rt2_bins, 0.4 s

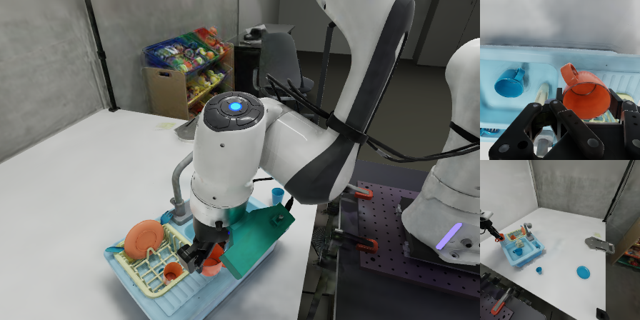R 453 246 177, 19 -9 -98, 39 92 -1, 59. Camera 289 549 640, 26 -78 -57, -95 -32 0

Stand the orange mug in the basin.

0 124 94 132 128 128 96 200
